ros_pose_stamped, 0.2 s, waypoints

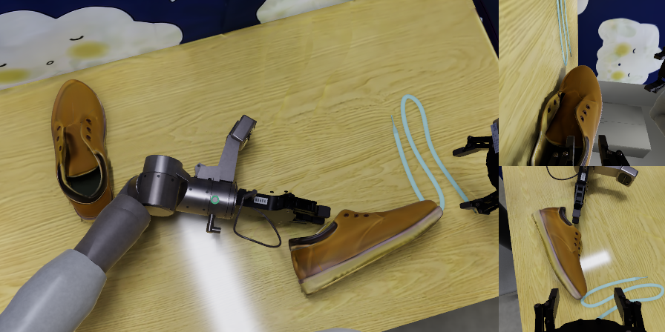R 255 -350 209, 15 60 -79, 97 -24 0, 70. L 287 -158 72, -40 -91 -12, 3 -14 99, 30. Camera 104 12 1051, 29 -8 -95, -27 -96 0
right_pose: {position: {x: 0.2555, y: -0.3499, z: 0.2093}, orientation: {x: -0.745, y: -0.583, z: -0.257, w: 0.199}}
right_gripper: {position: 0.0698}
left_pose: {position: {x: 0.2868, y: -0.1577, z: 0.0724}, orientation: {x: 0.738, y: -0.125, z: -0.163, w: 0.642}}
left_gripper: {position: 0.0299}

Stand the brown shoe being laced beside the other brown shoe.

right_pose: {position: {x: 0.2558, y: -0.3495, z: 0.2088}, orientation: {x: -0.744, y: -0.584, z: -0.256, w: 0.200}}
right_gripper: {position: 0.0699}
left_pose: {position: {x: 0.2646, y: -0.1701, z: 0.0704}, orientation: {x: 0.740, y: -0.119, z: -0.160, w: 0.643}}
left_gripper: {position: 0.0304}
